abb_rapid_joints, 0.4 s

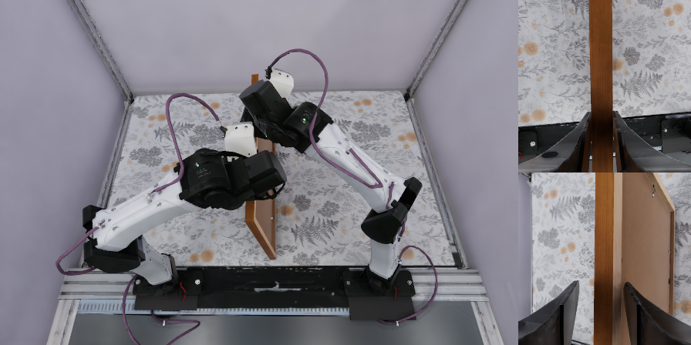R joints 52 109 126 -58 28 52, 337 52 331, 76 27 -59, 0 -91 -41, 45. L joints -72 88 112 -89 -39 -67, 167 51 330, 69 -12 -72, -1 -99 16, 20. Camera -158 19 959, 49 2 -87, 1 -100 -2
T_ROB_R: MoveAbsJ [51.9,109.1,126.2,-57.9,27.7,52.0], vmax, fine, tool0;
T_ROB_R: g_MoveTo 44.6;
T_ROB_L: MoveAbsJ [-72.3,88.3,112.4,-89.2,-38.5,-66.8], vmax, fine, tool0;
T_ROB_L: g_MoveTo 19.7;

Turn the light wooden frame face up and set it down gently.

T_ROB_R: MoveAbsJ [51.7,108.9,125.8,-57.7,27.9,51.5], vmax, fine, tool0;
T_ROB_R: g_MoveTo 25.9;
T_ROB_L: MoveAbsJ [-72.3,88.3,112.5,-89.2,-38.4,-66.9], vmax, fine, tool0;
T_ROB_L: g_MoveTo 0.0;
